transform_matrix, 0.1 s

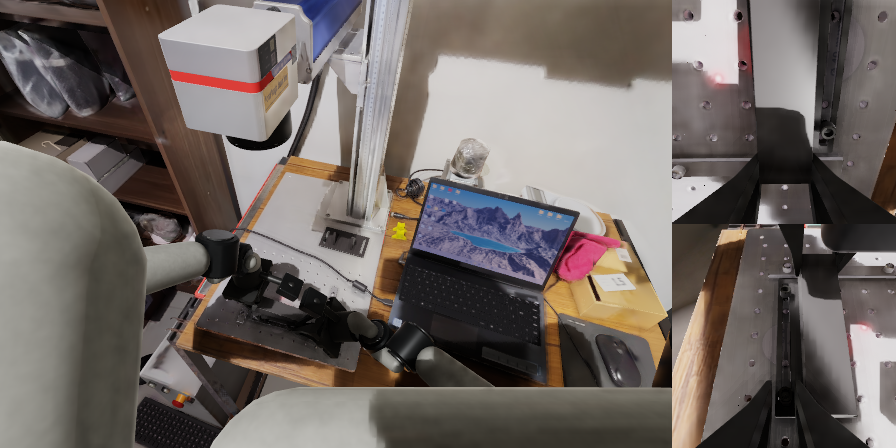R 387 122 33, 21 84 -50, 97 -24 1, 14. L 442 223 49, -1 2 -100, -97 25 1, 29. Base. Camera 66 60 692, 69 -2 -73, 0 -100 2
right matrix: 0.115 0.971 0.210 0.387 0.490 -0.240 0.838 0.122 0.864 0.007 -0.503 0.033; gripper: 0.014
left matrix: -0.250 -0.968 -0.008 0.442 -0.968 0.250 0.021 0.223 -0.019 0.013 -1.000 0.049; gripper: 0.029
base: 0.000 0.000 0.000

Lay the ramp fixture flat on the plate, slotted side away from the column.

right matrix: 0.115 0.971 0.211 0.386 0.513 -0.240 0.824 0.111 0.851 0.014 -0.525 0.033
left matrix: -0.244 -0.970 -0.019 0.440 -0.969 0.244 0.028 0.228 -0.023 0.025 -0.999 0.048; gripper: 0.017
